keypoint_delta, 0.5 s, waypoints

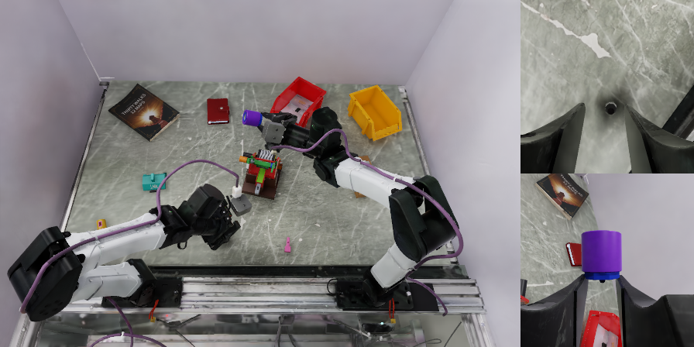R 28 713 596, -89 7 46, 23 -79 57, 32. L -72 911 360, 54 78 32, 52 0 -86, 43. Camera 953, 3 85 52, 100 -3 0

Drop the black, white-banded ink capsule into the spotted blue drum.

R499500499509474520494524483 L498515494499503493493504500
